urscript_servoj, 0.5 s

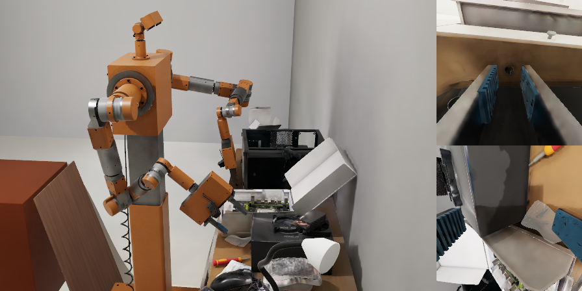R joints 94 -106 -47 -135 20 90 49, 381 -399 103, 77 -1 -64, -64 1 -77, 88. L joints 10 86 9 -101 113 -85 -106, 348 90 40, 21 2 -98, -9 100 0, 23. Camera 473 -1775 862, -10 93 -34, 99 10 0
servoj([1.6360, -1.8560, -0.8245, -2.3581, 0.3545, 1.5642, 0.8566]) # right
rq_move(0) # right
servoj([0.1729, 1.5081, 0.1655, -1.7667, 1.9775, -1.4898, -1.8452]) # left
rq_move(188) # left

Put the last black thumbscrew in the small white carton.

servoj([0.1889, 1.5044, 0.1824, -1.7416, 1.9994, -1.4695, -1.8317]) # left
rq_move(190) # left
